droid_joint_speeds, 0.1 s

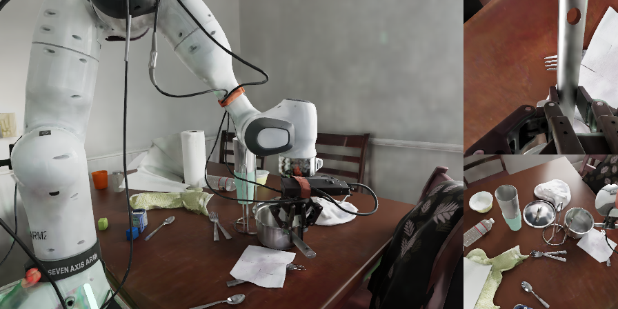R joints -14 15 -15 -133 10 147 -88, 446 -264 81, -1 0 -100, -78 63 1, 26. Camera -122 -620 443, 69 70 -21, 71 -71 -4

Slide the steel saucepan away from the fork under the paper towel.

[0.00, 0.03, -0.01, 0.06, 0.00, -0.05, 0.02, 1.00]
